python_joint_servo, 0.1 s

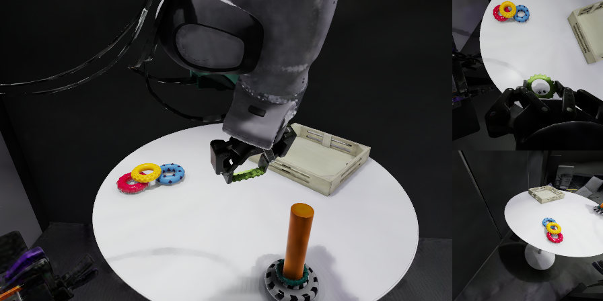R joints -7 9 -21 -124 34 126 62, 522 -181 234, 17 36 -92, 93 -36 4, 66. Camera 187 -481 528, 61 63 -48, 72 -69 -1
arm.servo_j([-0.130, 0.162, -0.362, -2.161, 0.594, 2.191, 1.079])
arm.gripper.move(0.066)

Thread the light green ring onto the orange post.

arm.servo_j([-0.147, 0.264, -0.386, -2.004, 0.507, 2.117, 1.118])
arm.gripper.move(0.025)
